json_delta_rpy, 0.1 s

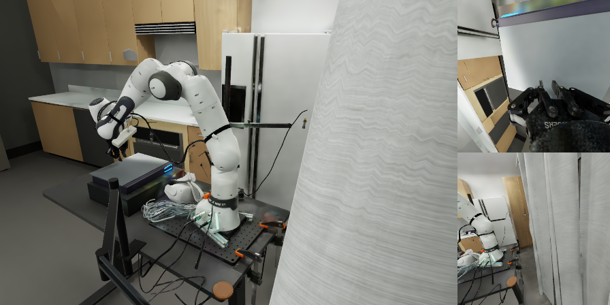R -639 -18 198, -13 34 -93, 7 -93 -36, 29. Camera 557 -842 750, -50 78 -37, 84 54 0

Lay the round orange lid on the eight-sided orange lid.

{"arm": {"position": {"x": 23.8, "y": -14.1, "z": 12.4}, "rotation": {"roll": -1.4, "pitch": -0.5, "yaw": 2.6}, "grip": 0.79}}
